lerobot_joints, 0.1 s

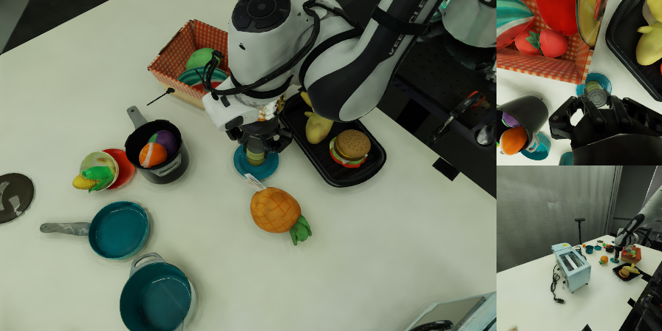R joints -3 41 -9 -119 13 159 -51, 547 -127 43, -1 -2 -100, -51 86 -1, 42. Camera 791 121 650, -30 -34 -89, -74 67 0
{"j1.pos": -2.6, "j2.pos": 40.6, "j3.pos": -8.7, "j4.pos": -119.4, "j5.pos": 13.1, "j6.pos": 159.1, "j7.pos": -51.4, "grip.pos": 48}

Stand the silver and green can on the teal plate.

{"j1.pos": -3.5, "j2.pos": 40.5, "j3.pos": -7.7, "j4.pos": -119.1, "j5.pos": 14.2, "j6.pos": 158.9, "j7.pos": -51.9, "grip.pos": 2}
